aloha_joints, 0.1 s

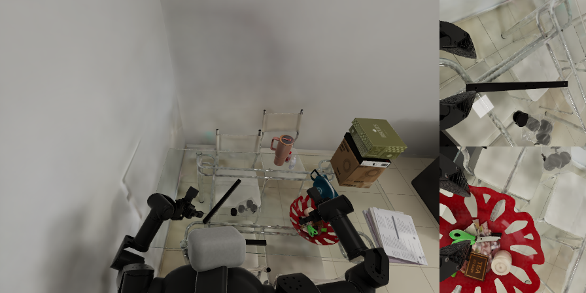R joints -55 -72 50 -91 -46 71 36, 466 -485 156, 24 12 -96, 42 -91 -1, 72. L joints -30 29 -19 -113 59 89 17, 500 131 135, 47 -32 -82, -55 -83 1, 55. Camera -119 -22 1303, 70 3 -71, 6 -100 1
[-0.515, 0.512, -0.328, -1.976, 1.029, 1.550, 0.301, 0.59, -0.953, -1.264, 0.871, -1.590, -0.797, 1.244, 0.633, 0.78]

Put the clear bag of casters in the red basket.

[-0.515, 0.512, -0.328, -1.976, 1.029, 1.550, 0.301, 0.60, -0.962, -1.241, 0.844, -1.645, -0.835, 1.269, 0.597, 0.78]
